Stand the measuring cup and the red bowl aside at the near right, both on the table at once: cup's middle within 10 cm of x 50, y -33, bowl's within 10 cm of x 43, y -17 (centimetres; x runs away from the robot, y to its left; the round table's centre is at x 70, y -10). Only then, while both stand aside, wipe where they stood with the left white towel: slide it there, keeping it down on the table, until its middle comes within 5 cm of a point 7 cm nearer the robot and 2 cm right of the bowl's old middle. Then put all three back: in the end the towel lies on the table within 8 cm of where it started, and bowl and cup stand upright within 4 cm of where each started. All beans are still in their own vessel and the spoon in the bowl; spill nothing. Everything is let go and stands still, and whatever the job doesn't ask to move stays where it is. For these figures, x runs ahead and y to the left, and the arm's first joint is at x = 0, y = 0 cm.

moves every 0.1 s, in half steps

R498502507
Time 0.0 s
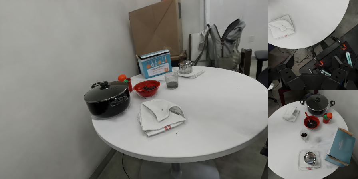C523 R570484343500600501600500495085

R491506530500506500500
R483516563501514502500
R473528596501522502500
R466544624501528502500
R460562644501532502500
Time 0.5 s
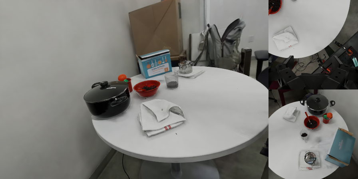C523 R565490362499600502598501480085

R457582660501538504500
R456602669501540504500
R455622672501542504500
R457642667501542504500
R460658657501544504500
